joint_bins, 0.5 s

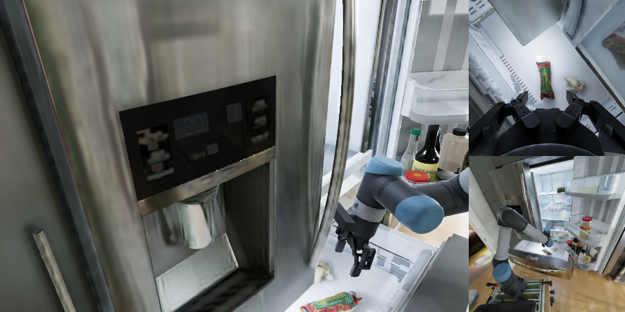R joints -211 -61 116 -146 -77 -84, 560 -111 -21, 14 19 -97, 81 -59 0, 85. Camera 276 540 617, 66 -61 -43, -69 -72 -5

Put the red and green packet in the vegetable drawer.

130 144 127 116 129 122 254
